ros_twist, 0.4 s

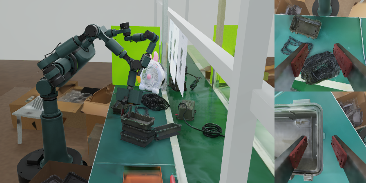R 401 -375 139, -14 -37 -92, -89 44 -5, 38. L 424 134 227, -41 -19 -89, -20 97 -11, 38. Camera 618 -1838 814, -10 93 -34, 99 10 0

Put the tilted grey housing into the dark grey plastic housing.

right_twist: {linear: {x: 0.013, y: 0.080, z: 0.124}, angular: {x: 0.00, y: 0.00, z: 0.00}}
right_gripper: {position: 0.037}
left_twist: {linear: {x: 0.000, y: 0.000, z: 0.000}, angular: {x: 0.00, y: 0.00, z: 0.00}}
left_gripper: {position: 0.037}
